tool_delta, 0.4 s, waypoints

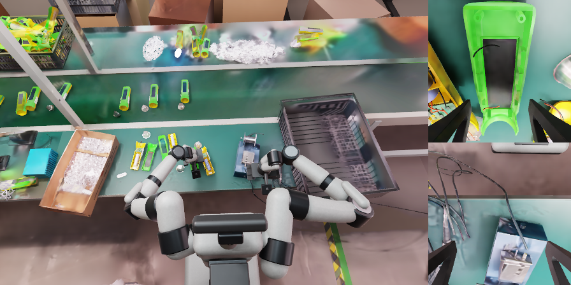R 204 1119 439, 1 100 0, -100 0 -4, 89. L -120 1267 597, -6 96 26, -98 -1 -22, 56. Camera 1303, -1 87 48, 100 1 0

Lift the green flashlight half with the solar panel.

R500501500500500501499 L503500516500500500501
